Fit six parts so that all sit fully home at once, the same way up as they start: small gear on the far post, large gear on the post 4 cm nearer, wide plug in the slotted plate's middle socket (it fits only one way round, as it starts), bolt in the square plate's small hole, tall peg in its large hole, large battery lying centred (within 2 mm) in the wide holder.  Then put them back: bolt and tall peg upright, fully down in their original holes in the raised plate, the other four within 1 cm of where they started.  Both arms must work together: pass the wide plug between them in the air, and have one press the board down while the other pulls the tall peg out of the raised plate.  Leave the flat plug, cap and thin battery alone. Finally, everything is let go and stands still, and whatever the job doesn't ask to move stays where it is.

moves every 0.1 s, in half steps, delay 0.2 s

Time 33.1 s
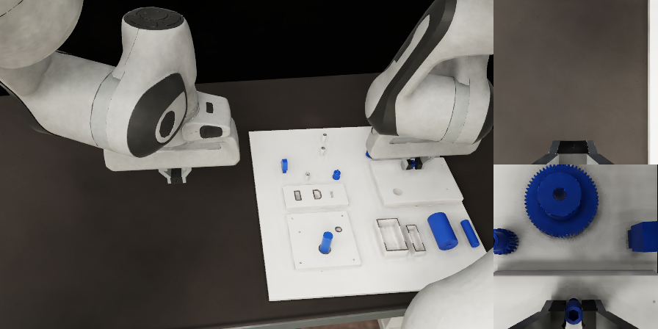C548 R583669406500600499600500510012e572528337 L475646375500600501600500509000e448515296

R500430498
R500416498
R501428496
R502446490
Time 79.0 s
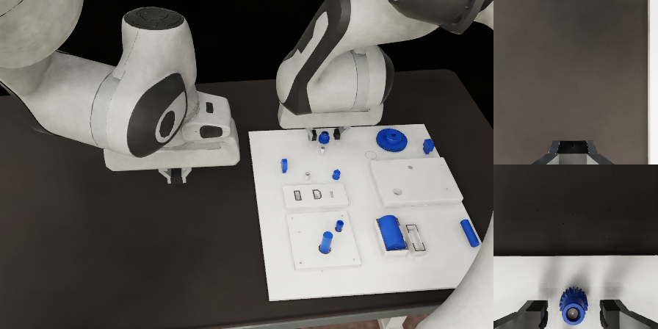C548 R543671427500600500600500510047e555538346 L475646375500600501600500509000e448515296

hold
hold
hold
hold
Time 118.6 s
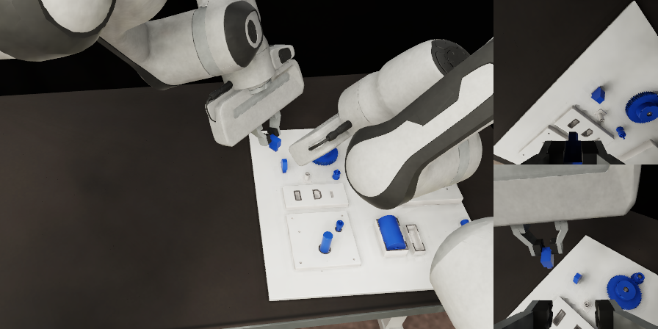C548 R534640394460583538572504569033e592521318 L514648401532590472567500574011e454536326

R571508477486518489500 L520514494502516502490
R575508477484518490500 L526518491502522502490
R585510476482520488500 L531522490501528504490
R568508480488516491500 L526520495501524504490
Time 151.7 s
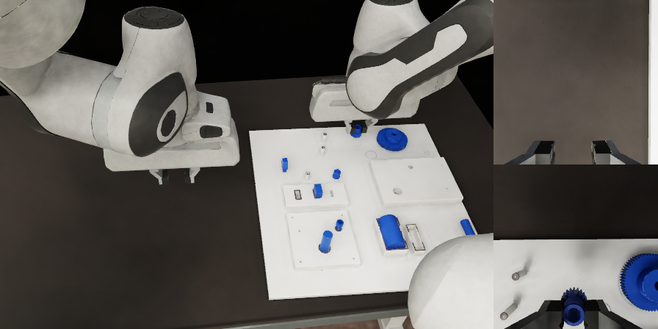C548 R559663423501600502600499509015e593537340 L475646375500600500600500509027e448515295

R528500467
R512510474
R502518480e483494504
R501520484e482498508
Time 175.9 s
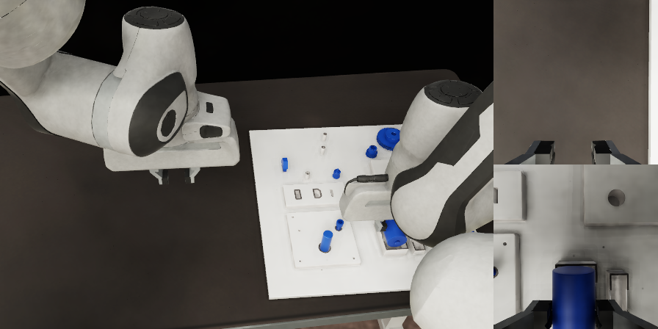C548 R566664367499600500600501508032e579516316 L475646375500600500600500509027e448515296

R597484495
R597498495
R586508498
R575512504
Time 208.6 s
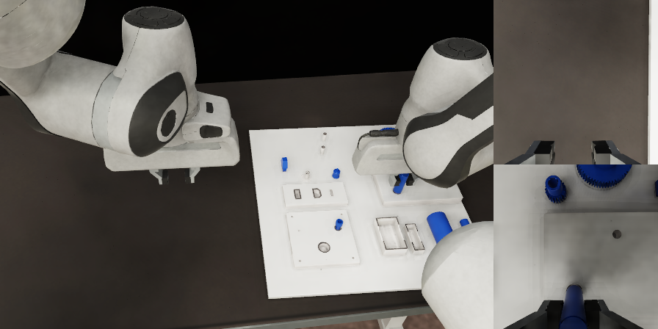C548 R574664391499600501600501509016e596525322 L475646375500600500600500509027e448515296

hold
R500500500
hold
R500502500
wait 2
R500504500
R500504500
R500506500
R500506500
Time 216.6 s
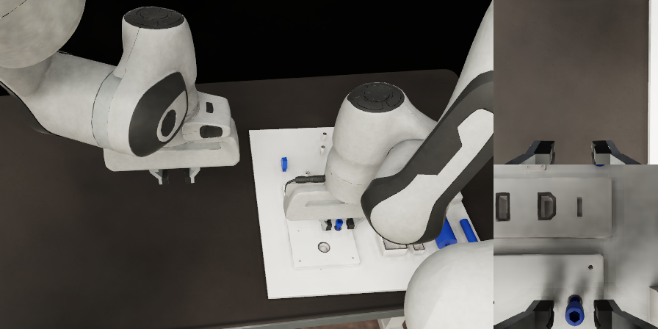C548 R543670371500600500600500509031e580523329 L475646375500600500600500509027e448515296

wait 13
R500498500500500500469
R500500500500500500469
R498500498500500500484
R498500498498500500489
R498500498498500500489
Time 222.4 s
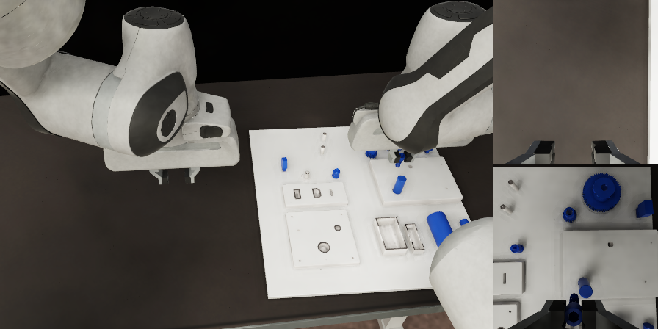C548 R571650394501600503600498508012e584516313 L475646375500600500600500509027e448515296

R557536568
R549550558
R534552542
R519562527
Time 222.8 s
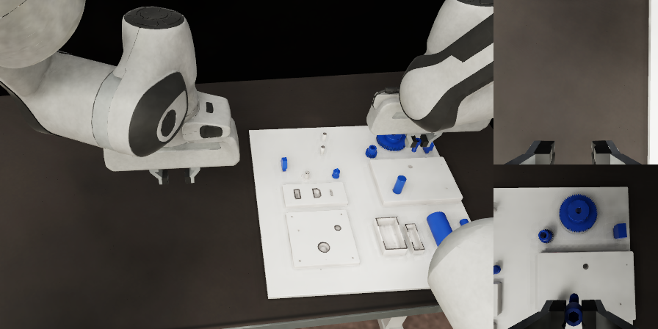C548 R580650403501600504600499508012e591520317 L475646375500600500600500509027e448515296

R511562517
R508560512e525540546
R506556511e519536543
R505548513
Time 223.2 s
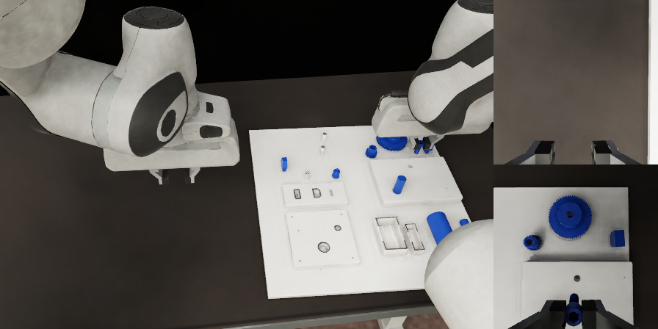C548 R583655405499600503600501510012e596524321 L475646375500600500600500509027e448515296

R505542513
R508540512
R508538512
R508538510
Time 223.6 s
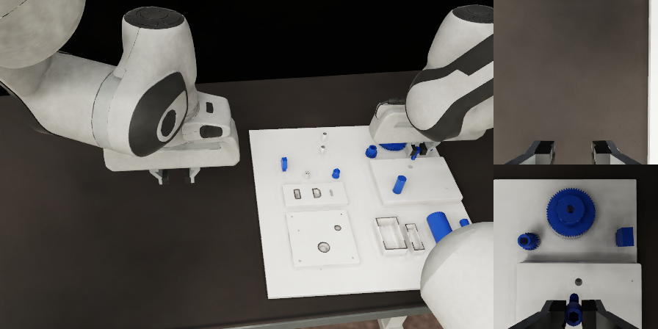C548 R582659405499600502599501510012e597526324 L475646375500600500600500509027e448515296

R508536510
R508534510
R508532510
R508532512
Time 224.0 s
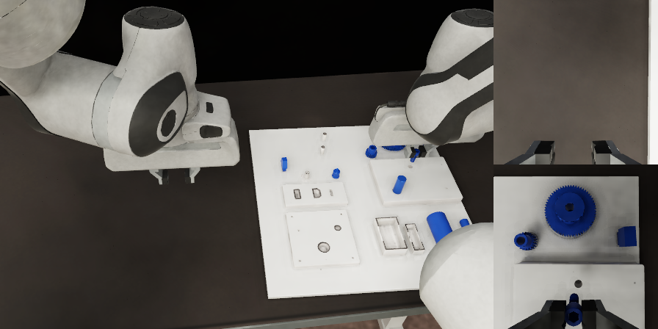C548 R582660406499600502599501510012e597527325 L475646375500600500600500509027e448515296

R508532512
R506532510
R506530510
R506530510
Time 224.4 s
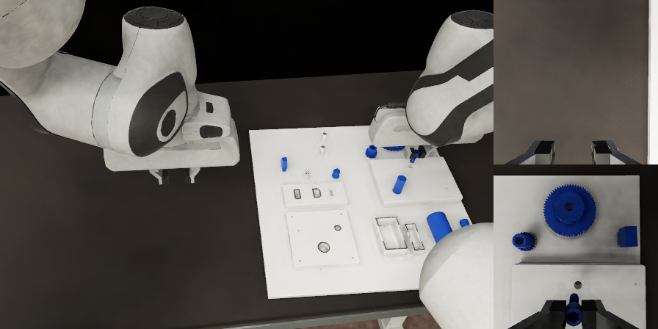C548 R582661406499600502599501510012e598528326 L475646375500600500600500509027e448515296

R508530510
R508530510
R506528510
R503522507
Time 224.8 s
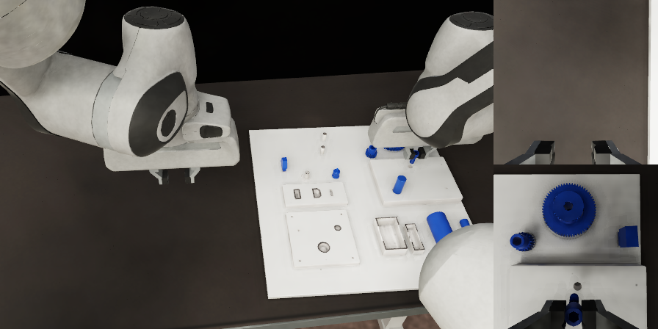C548 R583662406500600502600500510012e598528327 L475646375500600500600500509027e448515296

R501512504
hold
R502494500
R501494496
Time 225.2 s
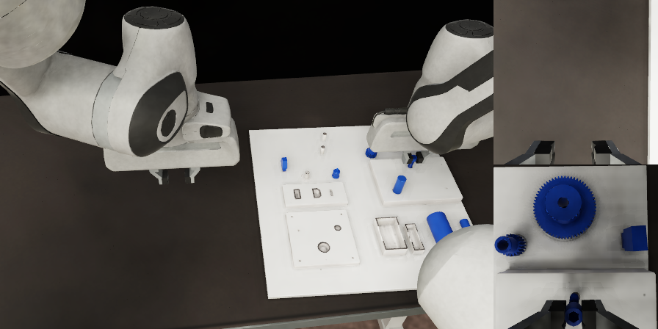C548 R583666407499600501600501509012e600531329 L475646375500600500600500509027e448515296

R501494496
R501494496
R501494496
R501494496
R501494496
R501494496
R501494496
R501494496
R501494496
R500494498
R498496498
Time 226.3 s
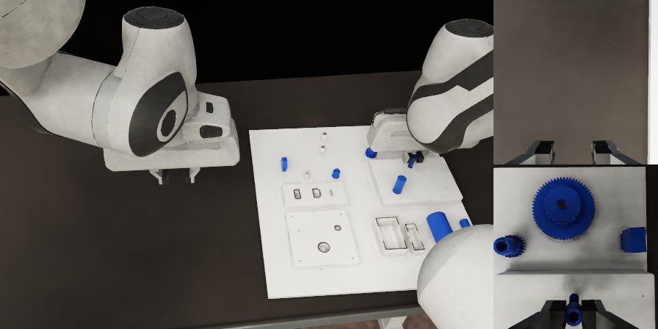C548 R583666407500600501600500509012e600531329 L475646375500600500600500509027e448515296

R498496498
R497498495
R497500495
R499500496
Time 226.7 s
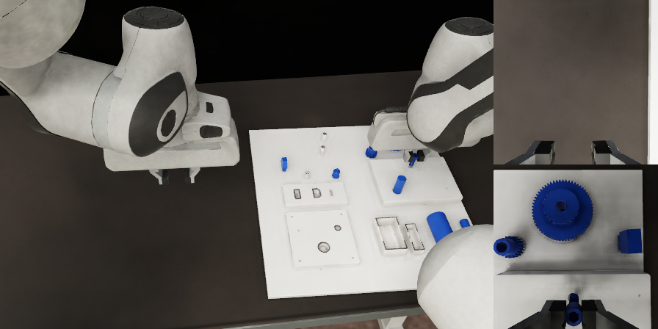C548 R584665407500600501600499509012e600531329 L475646375500600500600500509027e448515296

hold
hold
hold
hold
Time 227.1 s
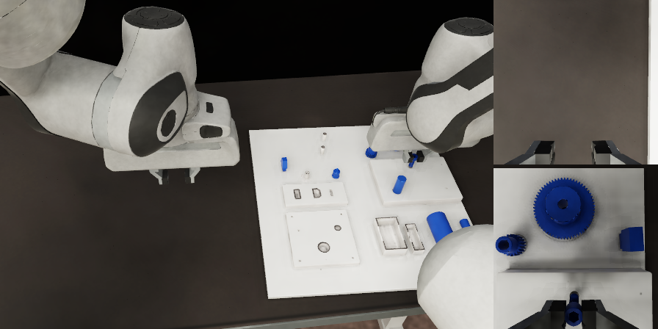C548 R583665407500600501600500509012e600531329 L475646375500600500600500509027e448515296

R500502500
hold
hold
hold
hold
hold
R500504500
R500504500
R500504502
R500504502
R500504502
R500504502
R500504502
R502504502
R502504500
R502504500
R500504500
R500504502
R498504502
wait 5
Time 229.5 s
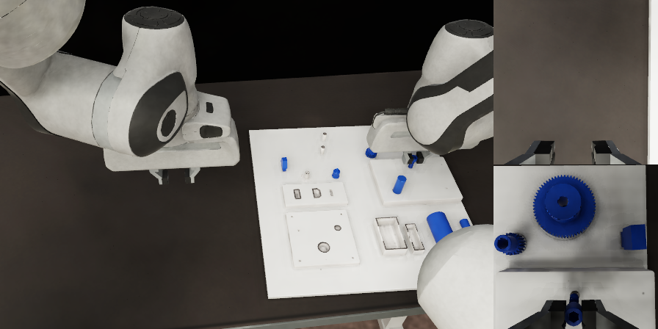C548 R583665407500600501600500509012e600531329 L475646375500600500600500509027e448515296

hold
hold
hold
hold
hold
hold
R501500504
R501500504
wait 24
R500500498
hold
hold
hold
hold
hold
R498500498
hold
hold
hold
hold
hold
hold
hold
hold
hold
hold
hold
hold
hold
hold
hold
hold
hold
hold
hold
hold
hold
hold
R499500496
R499500496
R499500496
R499500496
R499500496
R499500496
R499500496
R499500496
R499500496
R499500496
R499500496
R499500496
R499500496
R499500496
R499500496
R499500496
R499500496
R499500496
R499500496
R499500496
hold
R498500498
hold
R500500498
R500502500
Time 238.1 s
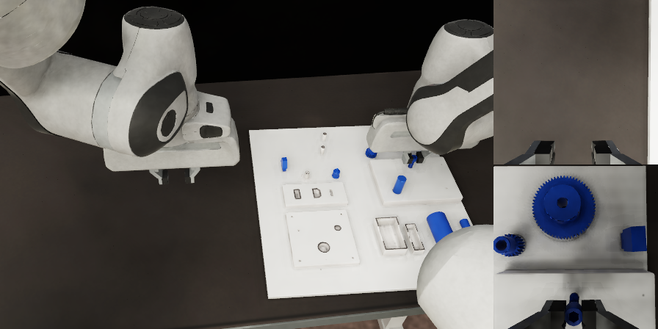C548 R583666407500600501600500509012e600531329 L475646375500600500600500509027e448515296

hold
R500504500
R500504500
R500504500
R500504500
R500504500
R500504500
R500504500
R500504500
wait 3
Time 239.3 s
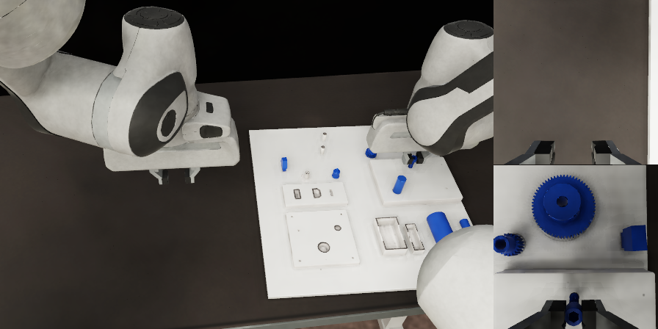C548 R583666407500600501600500509012e600531330 L475646375500600500600500509027e448515296

R500502500502490500490
R500500502502482500490
R500500502500474502490
R500500502500468502490
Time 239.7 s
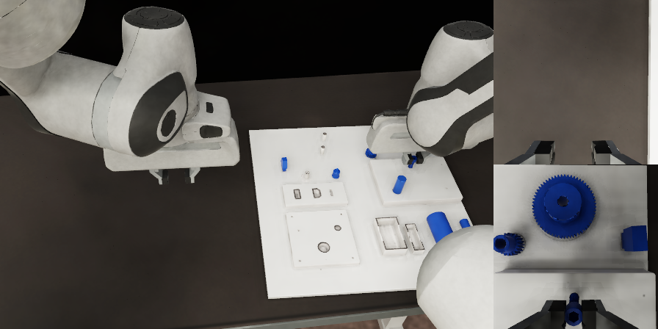C548 R583666407501600502599499511012e600531330 L475646375500600500600500509027e448515296

R500500502500470502490
R500500502499474504490
R500500502499494504490
R500500502499512504490
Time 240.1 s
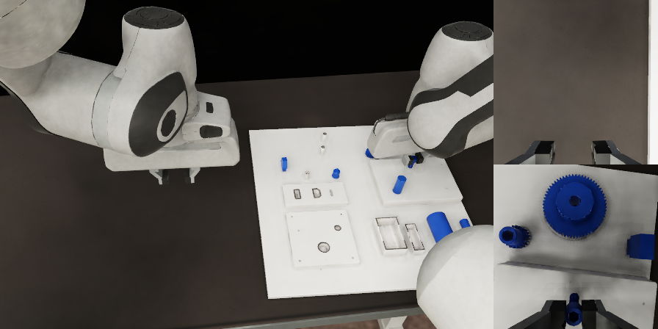C548 R583666407501600502597498523012e600531330 L475646375500600500600500509027e448515296

R500500502499526504490
R500500502499534504490
R500500502499526504490
R500500502499516504490
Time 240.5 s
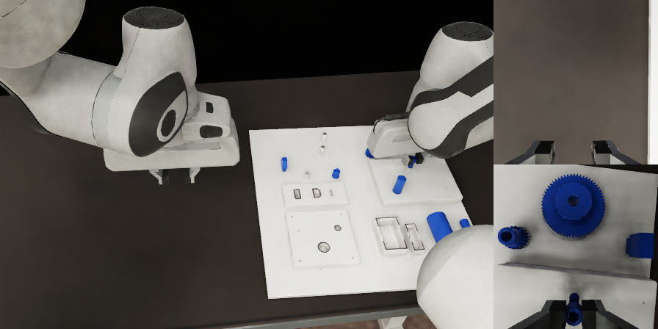C548 R583666407501600502598498518012e600532330 L475646375500600500600500509027e448515296

R500498502499508504490
hold
hold
hold
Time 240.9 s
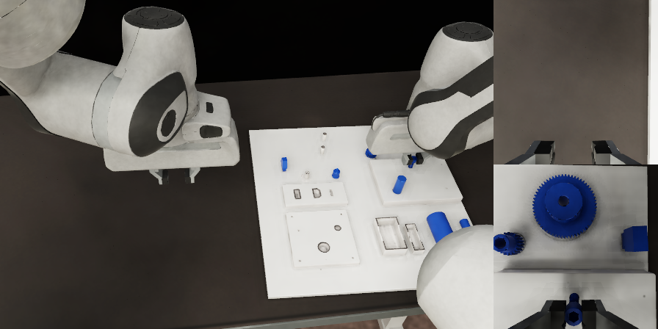C548 R583666407501600502599499510012e600532330 L475646375500600500600500509027e448515296

R500502502
R500506500
R500508502
R500512500
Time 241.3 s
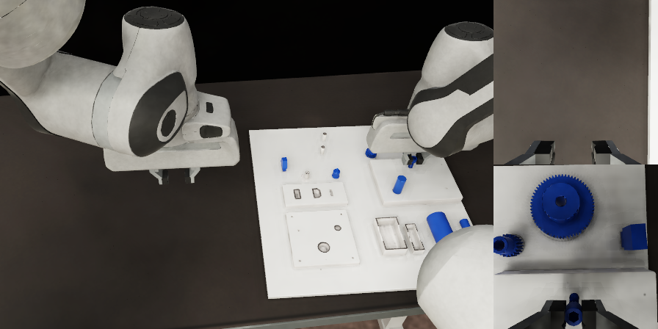C548 R583666407500600502600500508012e600532330 L475646375500600500600500509027e448515296

R500514500
R500514500
R500514500
R500514500
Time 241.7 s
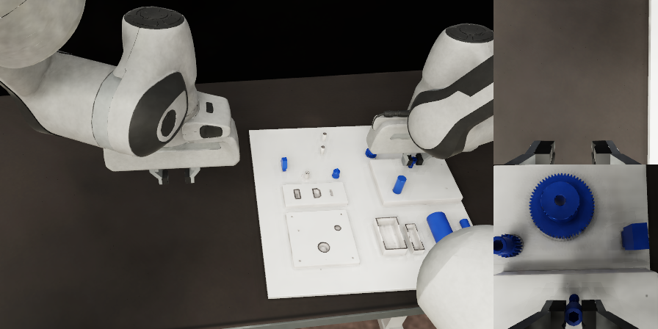C548 R583667407499600502600501507012e600532330 L475646375500600500600500509027e448515296

R500514500
R500514500
R500514500
R500514500
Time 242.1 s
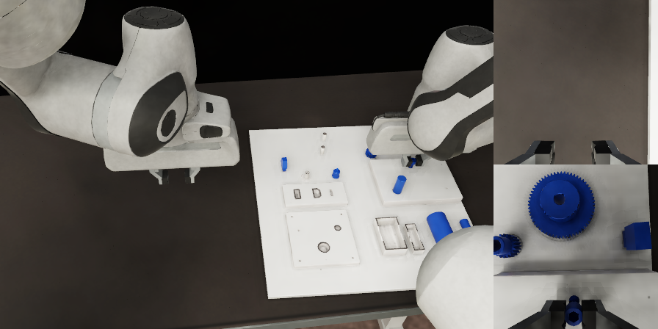C548 R583668407499600503600501507012e600532330 L475646375500600500600500509027e448515296

R500514500
R500512500
R500512500
R500512500
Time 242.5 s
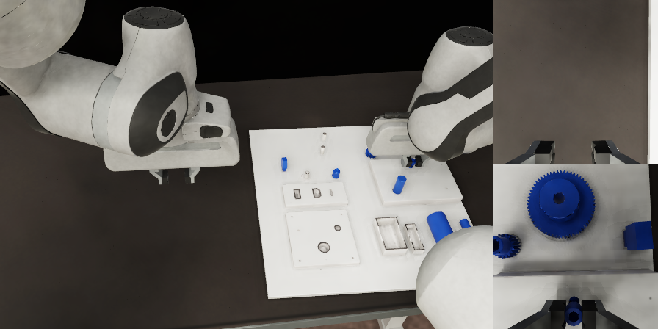C548 R583668407499600503600501507012e600533331 L475646375500600500600500509027e448515296

R500510500
R500508500
R500508500
R500508500
R500506500498496498516
R500504500498496498516
R500504500498496498515
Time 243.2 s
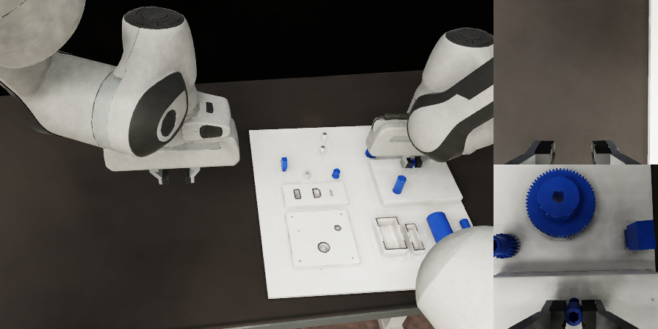C548 R583669407499600502600501507012e601533331 L475646375500600500600500509027e448515296

R503500505
R508494508501496496500
R504494509501496496500
R504494509501496496500
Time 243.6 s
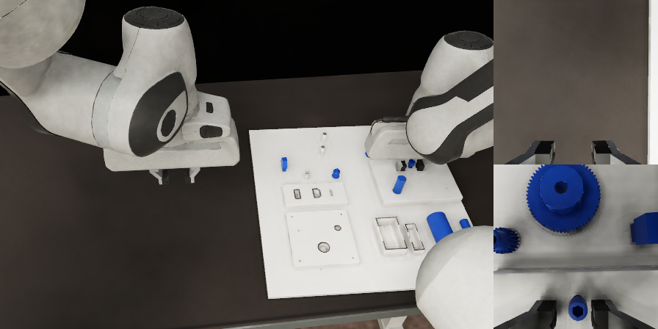C548 R583670406498600501600502507026e601533331 L475646375500600500600500509027e448515296

R504494509501496496500
R504494509
R504494509
R505478507
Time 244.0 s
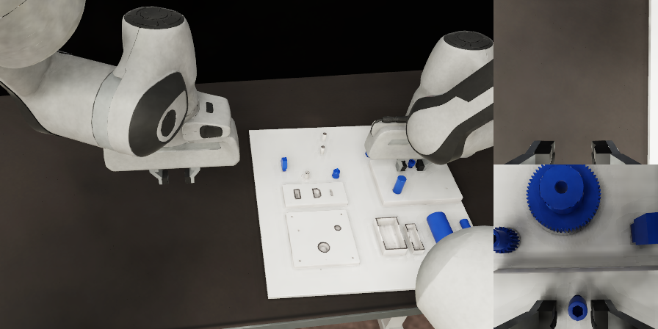C548 R583670406498600501600502508026e601533331 L475646375500600500600500509027e448515296

R505462507
R518434485
R535408463
R558394421
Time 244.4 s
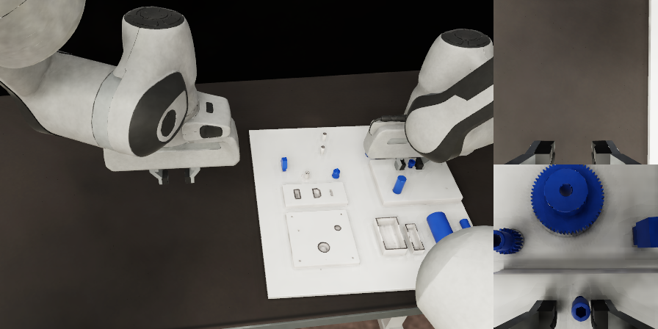C548 R582669406499600501600501509026e601532330 L475646375500600500600500509027e448515296

R573390383499502496500
R558420394497502493500
R559428382496502491500
R555430379495502493500
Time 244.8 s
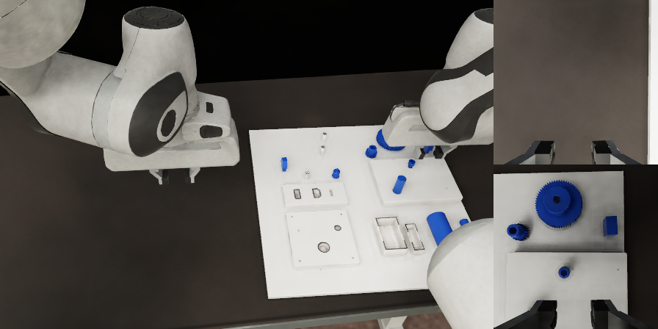C548 R588656401496600502599503510026e598524319 L475646375500600500600500509027e448515296

R541446407497502493500
R538466428497502487500e371458462
R528486449497502485500
R513494470498502489500
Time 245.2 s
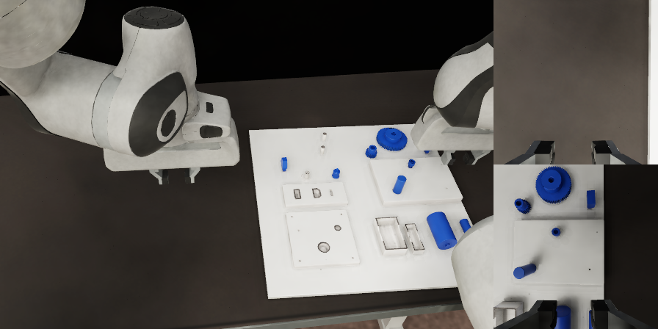C548 R594647389495600501599505510026e587515307 L475646375500600500600500509027e448515296

R506496483
R509496488
R511498488
R510496490
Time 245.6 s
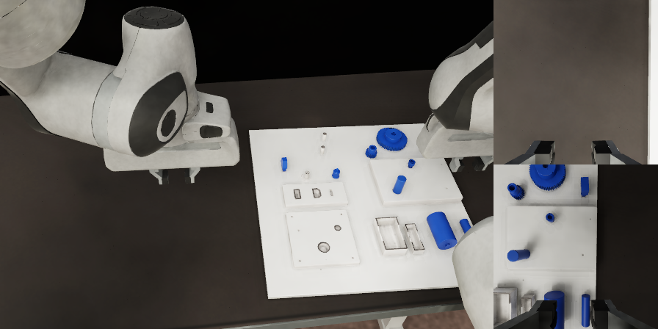C548 R595646385499600499599501511026e578513306 L475646375500600500600500509027e448515296

R508496493
R503496497
hold
hold
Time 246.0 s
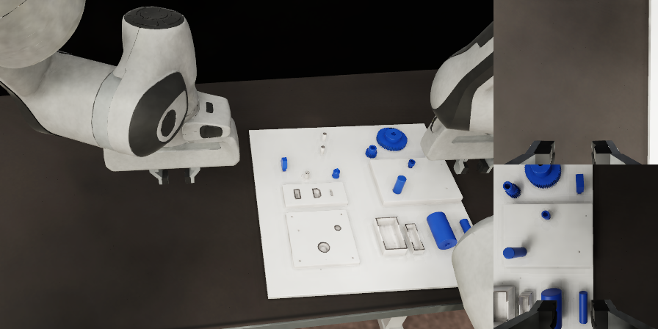C548 R597646384500600500600500509026e577513305 L475646375500600500600500509027e448515296

hold
hold
hold
hold
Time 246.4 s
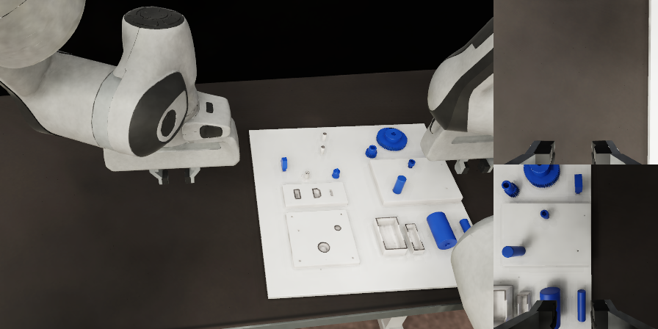C548 R597645383501600500600499509026e575512305 L475646375500600500600500509027e448515296

hold
hold
hold
hold
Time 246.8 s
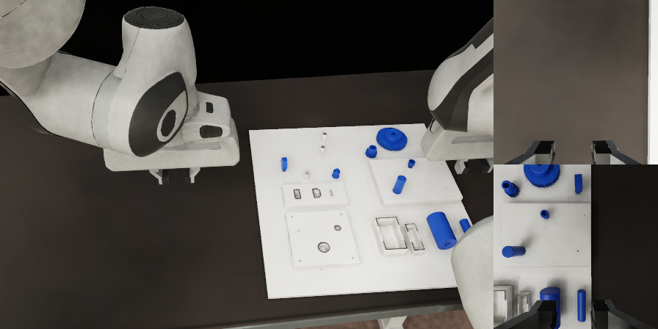C548 R597645383501600500600499509026e575512305 L475646375500600500600500509027e448515296

hold
hold
hold
hold
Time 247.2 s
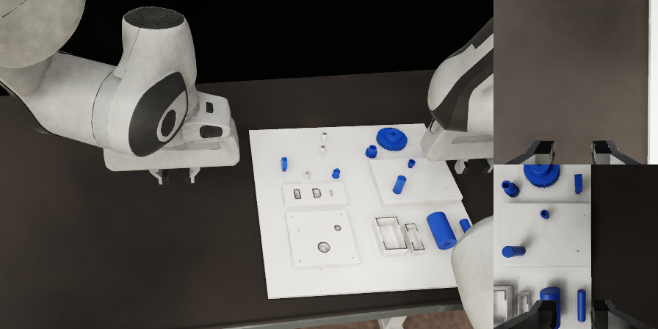C548 R597645383501600500600499509026e575512305 L475646375500600500600500509027e448515296

hold
hold
hold
hold
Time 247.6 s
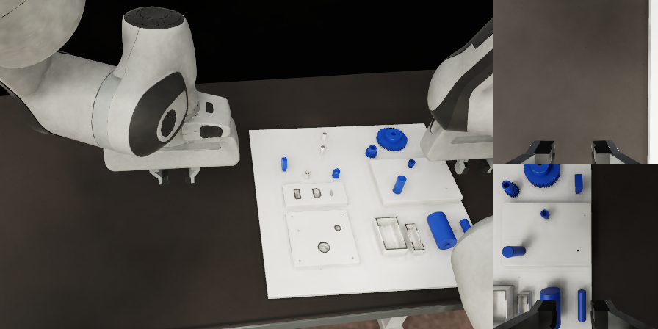C548 R597645383501600500600499509026e575512305 L475646375500600500600500509027e448515296

done
